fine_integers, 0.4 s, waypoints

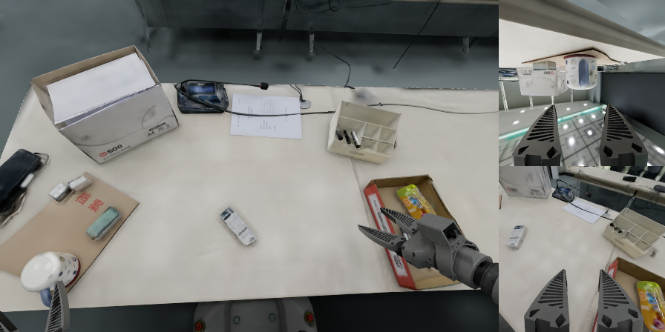R 461 -333 138, 57 25 -78, 49 -87 8, 79. L 323 560 134, 90 43 7, -43 90 0, 119. Camera 365 63 760, 42 -7 -91, -6 -100 5
46100,-33330,13840,-27707,-7767,-10018,7938,32295,55979,13378,-3341,14737,3610,11857

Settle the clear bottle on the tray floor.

44989,-48409,12247,-29466,-7242,-10116,8396,32294,55973,13376,-3348,14742,3618,11996
